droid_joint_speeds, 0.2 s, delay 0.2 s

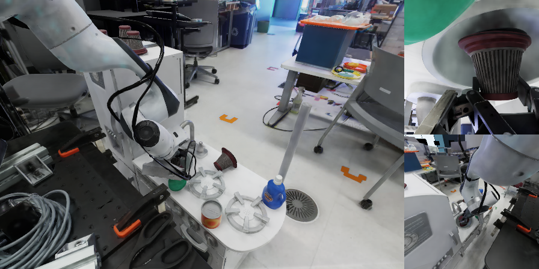R joints 39 87 -23 -81 148 147 -137, 615 185 18, 51 37 -78, -59 81 0, 49. Camera 232 -334 595, 59 56 -59, 70 -71 3

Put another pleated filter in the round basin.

[0.00, 0.00, 0.00, 0.00, 0.00, 0.00, 0.00, 0.90]
